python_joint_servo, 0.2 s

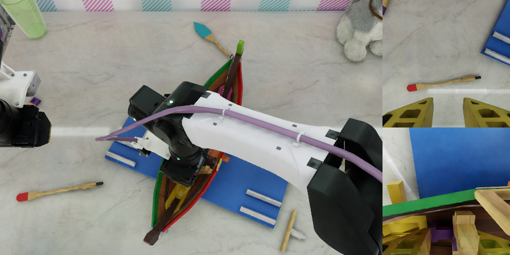R joints 54 124 101 -67 2 -13, 252 27 67, 2 -1 -100, 92 -40 2, 29. L joints -1 76 71 -70 0 0, 270 306 187, 24 0 -97, 0 -100 0, 26. Camera 12 2 714, 46 3 -89, 1 -100 -2
right.servo_j([0.938, 2.157, 1.754, -1.162, 0.028, -0.222])
right.gripper.move(0.029)
left.servo_j([-0.009, 1.333, 1.237, -1.217, -0.003, -0.006])
left.gripper.move(0.026)

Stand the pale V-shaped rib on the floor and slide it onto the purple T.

right.servo_j([0.949, 2.147, 1.743, -1.170, 0.009, -0.224])
right.gripper.move(0.030)
